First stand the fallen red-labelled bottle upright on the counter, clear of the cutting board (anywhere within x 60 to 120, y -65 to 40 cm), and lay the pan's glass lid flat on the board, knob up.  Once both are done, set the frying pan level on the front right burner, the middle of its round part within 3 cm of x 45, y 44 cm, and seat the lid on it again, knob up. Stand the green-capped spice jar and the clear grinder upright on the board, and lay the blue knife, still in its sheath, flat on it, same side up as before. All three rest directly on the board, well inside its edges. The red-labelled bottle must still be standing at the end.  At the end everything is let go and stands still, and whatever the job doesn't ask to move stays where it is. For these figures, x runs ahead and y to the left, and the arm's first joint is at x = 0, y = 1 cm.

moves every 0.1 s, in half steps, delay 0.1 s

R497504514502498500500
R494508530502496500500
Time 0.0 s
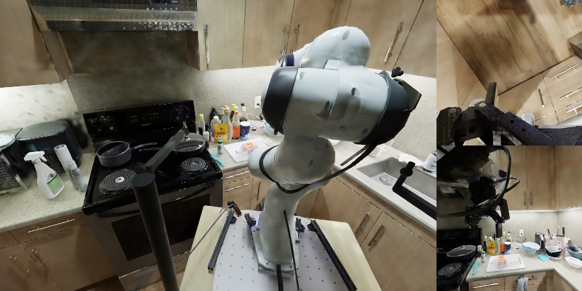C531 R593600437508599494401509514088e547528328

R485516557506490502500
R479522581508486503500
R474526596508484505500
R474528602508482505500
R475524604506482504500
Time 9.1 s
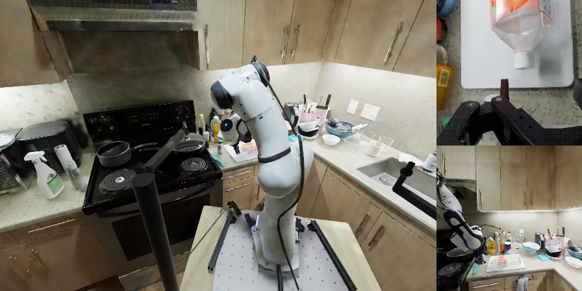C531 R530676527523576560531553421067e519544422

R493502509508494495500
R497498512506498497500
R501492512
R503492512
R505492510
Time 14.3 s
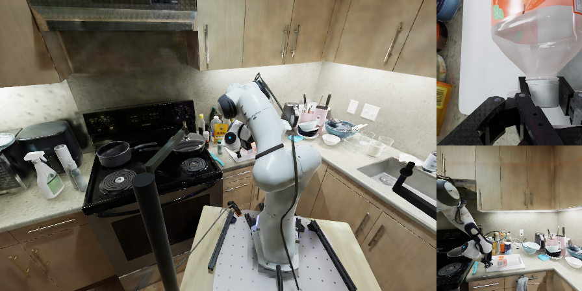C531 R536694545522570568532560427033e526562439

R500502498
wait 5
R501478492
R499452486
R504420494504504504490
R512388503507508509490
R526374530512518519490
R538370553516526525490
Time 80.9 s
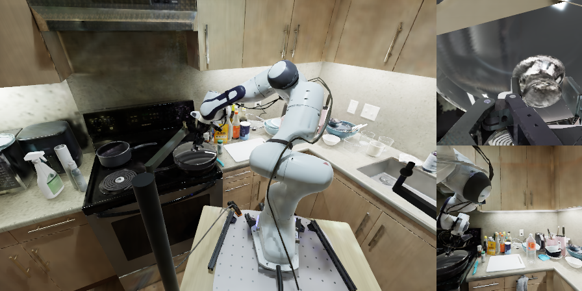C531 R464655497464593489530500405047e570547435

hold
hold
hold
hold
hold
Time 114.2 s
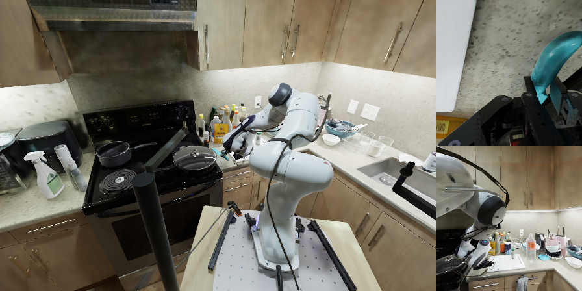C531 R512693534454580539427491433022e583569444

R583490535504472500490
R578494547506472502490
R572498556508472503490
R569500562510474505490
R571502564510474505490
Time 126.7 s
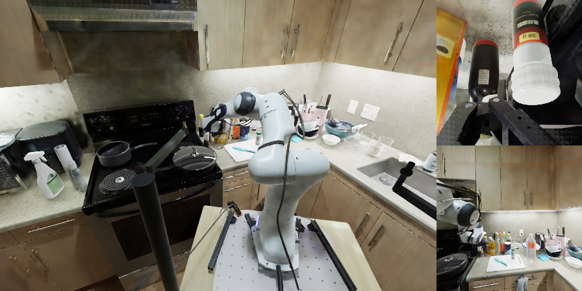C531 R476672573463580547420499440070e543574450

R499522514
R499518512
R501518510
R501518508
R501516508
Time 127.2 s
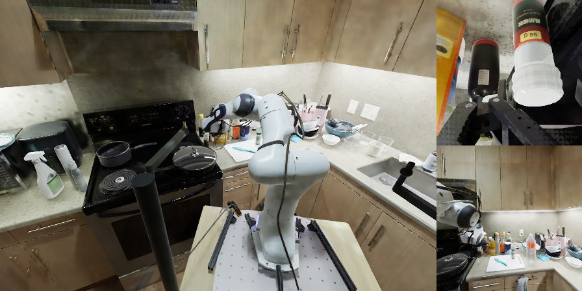C531 R476673574463580548420499440070e543576450

R501512506
R500506504
R498500502502500500460
R498496502502500500460
R498494500502500500460
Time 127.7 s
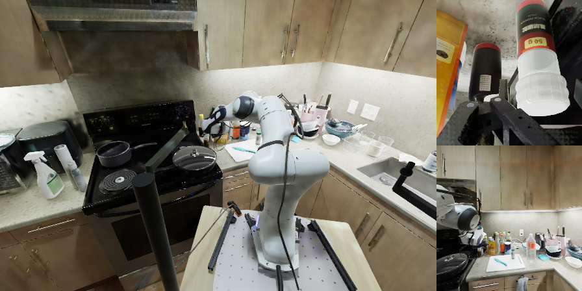C531 R476675575464580548420500439058e543579451

R500496500502500500460
R502498498502500500460
R502498498502500500460
R502498498502500500460
hold
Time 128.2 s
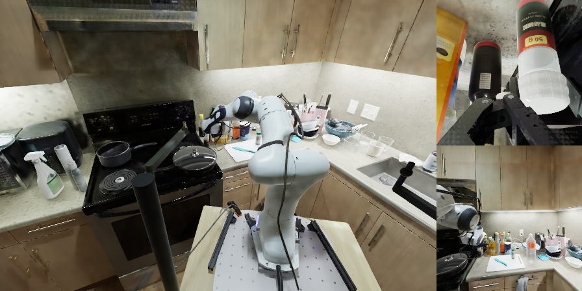C531 R476675575464580548420501439050e543579451

hold
R500498496
R500498496
R500498496
R500498496
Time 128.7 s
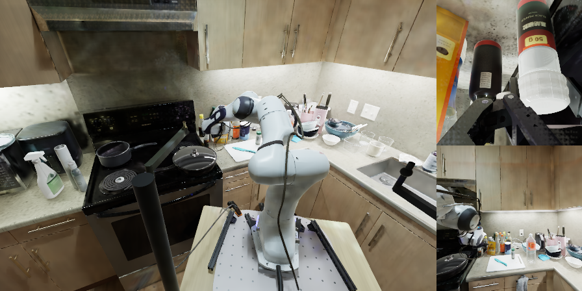C531 R475675575464579549420501439050e543579451

R500498496
R500498496
R500498496
R500498496
R500498496
R500498496
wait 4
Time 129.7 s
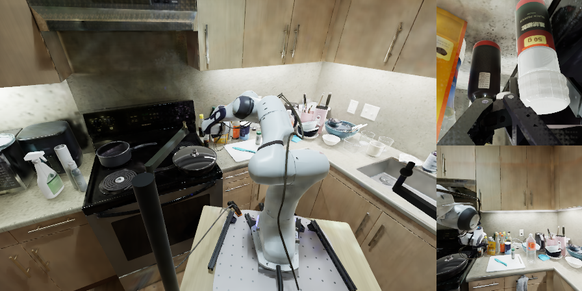C531 R475675574464579549421501439050e543578450

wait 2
R513480491
R524460482
R542436471
R555418462498502502490
R573428468498506502490
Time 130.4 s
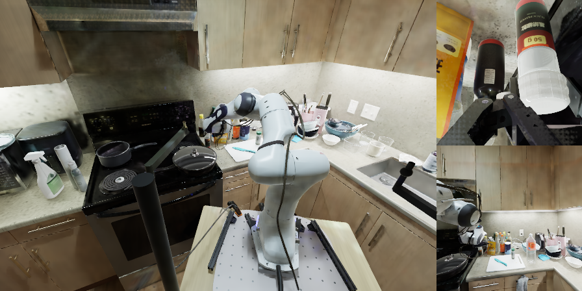C531 R479671573464579549420502440050e545573449

R583442473498508502490
R582462481498508502490
R579478488500510504490
R578488498500510506490
R578490506501512506490
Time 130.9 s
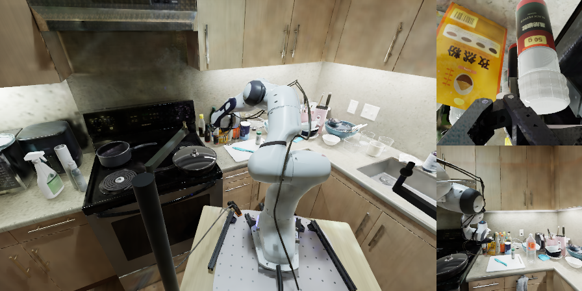C531 R498662571469580551417502445050e554561446

R552490506501508506490
R553488510502508504490
R555486513502508504490
R567484518502510504490
R551486516501508506490
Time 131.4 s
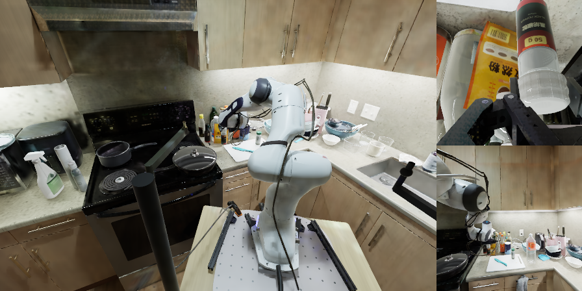C531 R512663572472581552413502451050e560559445

R557486517503508506490
R561486517503508506490
R571486518504510504490
R551486516504508504490
R555486519504508504490
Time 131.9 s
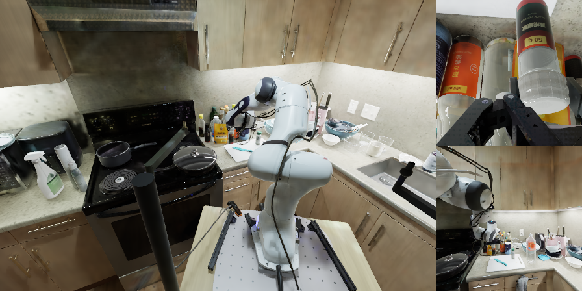C531 R527662574476581554410502457050e566559444

R559486519504508504490
R570486522504510504490
R553486518504508504490
R558486521504508504490
R560486523502508504490
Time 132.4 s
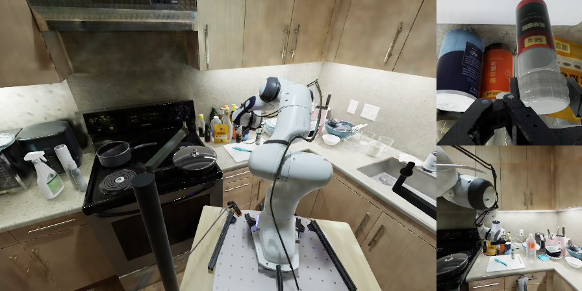C531 R541662576479580556407502463050e571558443

R570484526502510504490
R574492528504510504490
R572498530502510504490
R546500530502506504490
R526514530502504504490
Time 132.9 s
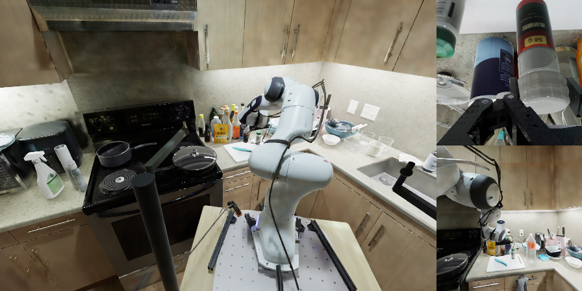C531 R556662577483580557405502469050e575559442

R511528531
R502538530
R497542532
R497538534504500504490
R497526536506500504490
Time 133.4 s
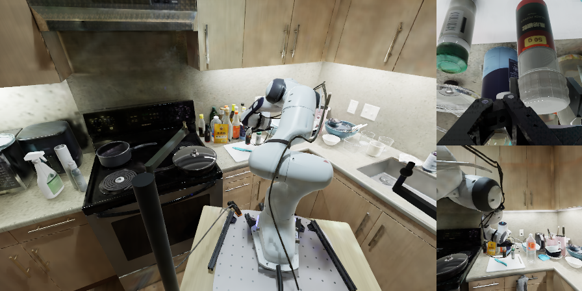C531 R557667576483581556405501470050e576561443

R497520538508500503490
R497518538508500503490
R497518538508500503490
R495520536508500503490
R495520536508500503490
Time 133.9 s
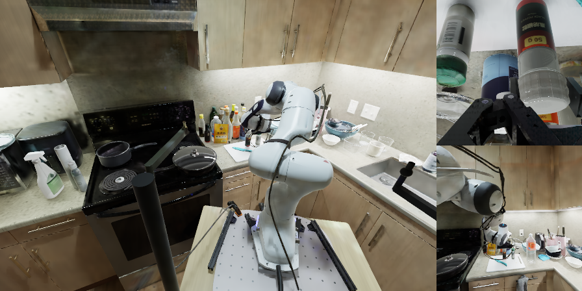C531 R558671576483581556405501470050e577563444

R495516536508500503490
R495510536506500502490
R495506538506500502490
R495502538506500502490
R495502536506500502490
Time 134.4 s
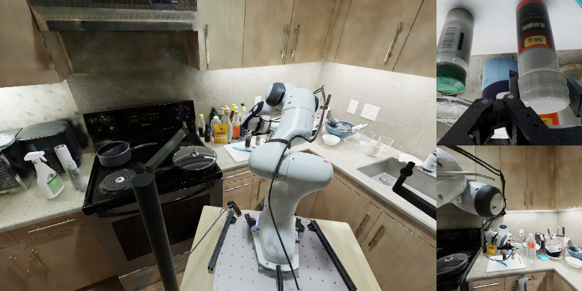C531 R558672576483581556405500470050e577565445

R493504534506500502490
R495502532506500502490
R500496528
R502496520
R503496512
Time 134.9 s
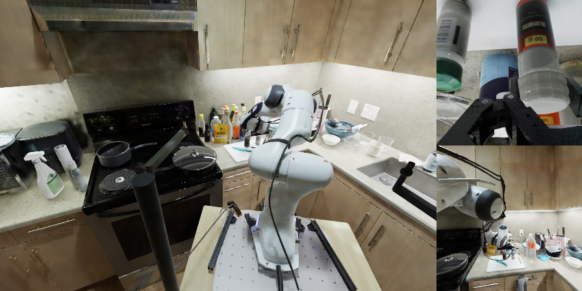C531 R557673580482580558405500470050e576568446

R503496506
R500494500
R500496498
R498496496
R498496496
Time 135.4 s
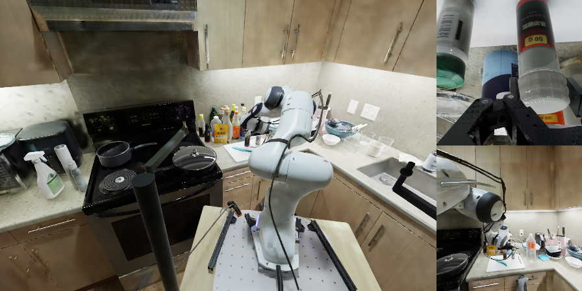C531 R557673581482579558405500470050e576569447

R500496496
R500496496
R502496496
R502496496
R500498496
R500498494
R499498494
R499498494
R500498494498500498529
R500500494498500498529
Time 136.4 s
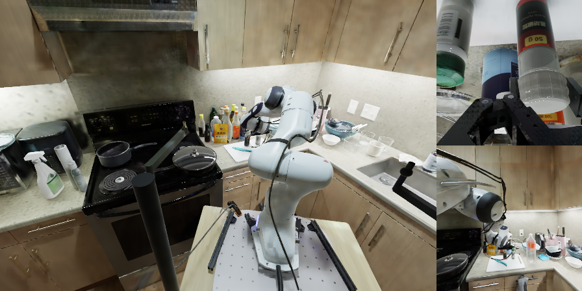C531 R557673581482579558405500470050e577569446

R500500494498500498529
R500500494498500498522
R500502494498500500513
R500504494
R500506494
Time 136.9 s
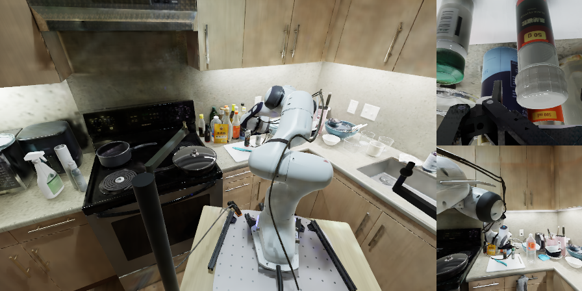C531 R557672581482579559405500470079e577569446

R502504496
R502502498
R504500500
hold
hold
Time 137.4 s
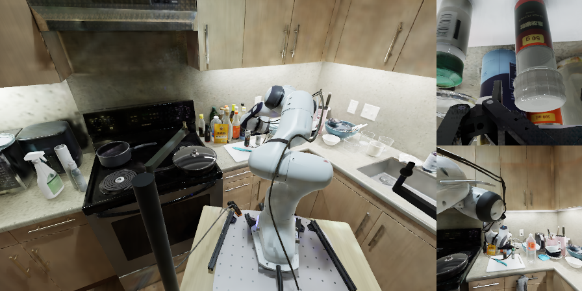C531 R557673581482579558405500470079e577568446

hold
R505484488
R508470479
R511442459
R513418445
R511394437
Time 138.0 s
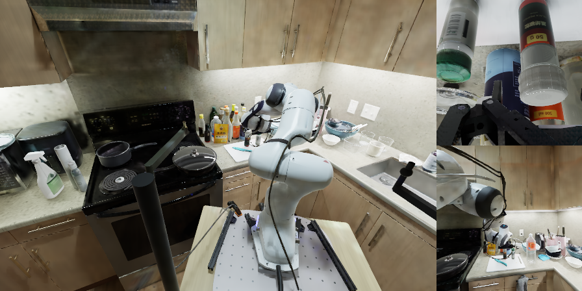C531 R559668578483580558405501470079e578562443

R509380435
R505380440
R501386444
R496406455
R495426465
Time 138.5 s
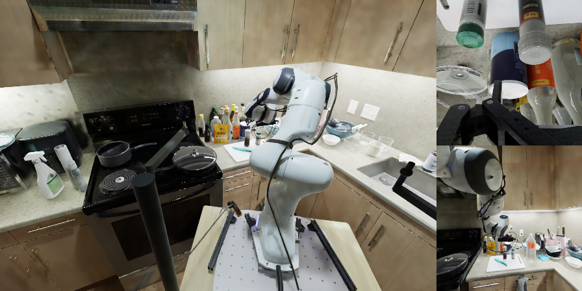C531 R562647569483579558404501471079e580548433

R492454477
R491476487
R490490495
R490494501
R492492505
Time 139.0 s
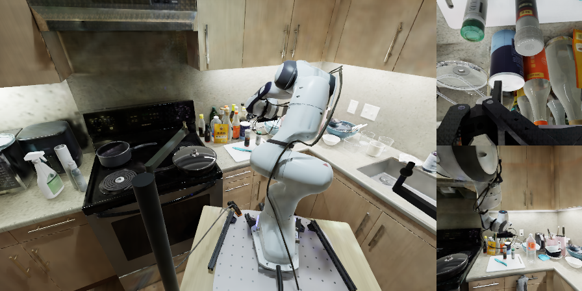C531 R562642566483580557405501470079e579542428

R493490507
R495492508
R499496508
R500498506
R501500506
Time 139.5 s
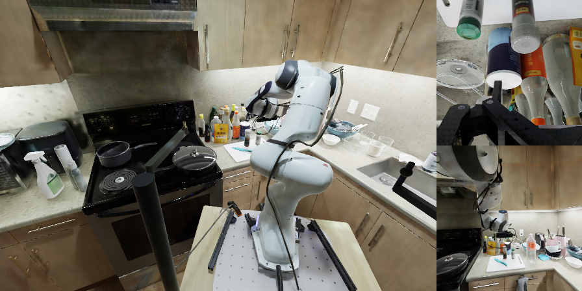C531 R561641566482580557405500470079e580541428

R500500506
R500500506
R500500506
R500500506
R500500506
R500500506
R500502506
R500502506
R500502504
R500502504
R500502504
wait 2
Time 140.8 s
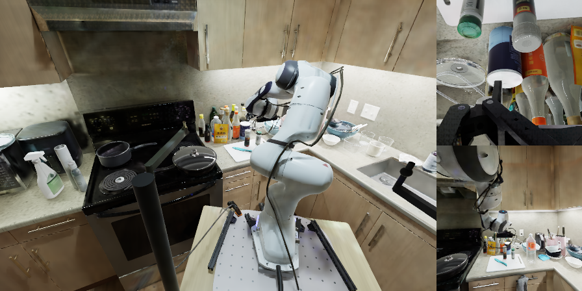C531 R562641566482579558405500470079e580542428

hold
hold
hold
hold
hold
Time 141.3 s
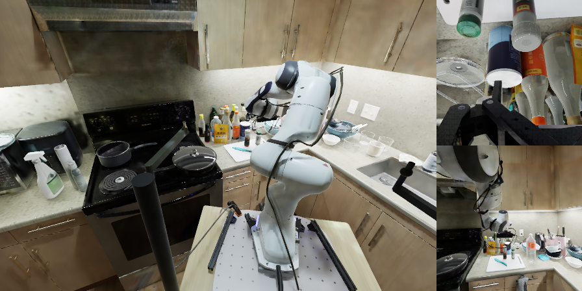C531 R561641567482579558405500470079e580542428

hold
hold
hold
hold
hold
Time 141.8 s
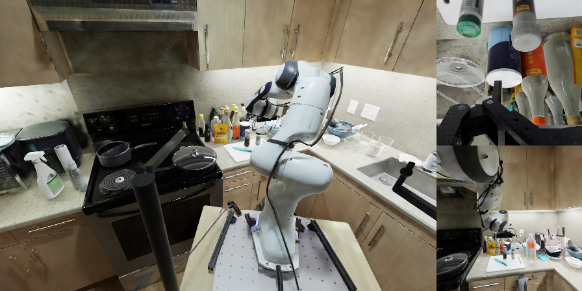C531 R561641567482579558405500470079e580542428

done
